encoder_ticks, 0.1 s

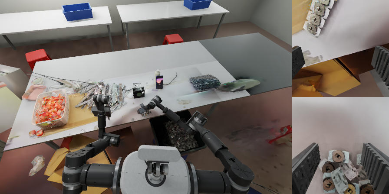R joints -26 104 32 -51 36 72 20, 624 102 40, 41 28 -87, 57 -82 1, 47. L joints -125 -99 95 -109 7 146 -3, 485 429 86, -2 -1 -100, -1 -100 1, 80. Camera -119 50 1163, 63 2 -78, 5 -100 2
1756,3233,2413,1462,2456,2869,2273,47,627,918,3125,806,2131,3704,2013,80

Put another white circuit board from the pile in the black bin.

1752,3250,2416,1498,2441,2854,2287,37,627,918,3125,806,2131,3704,2013,80
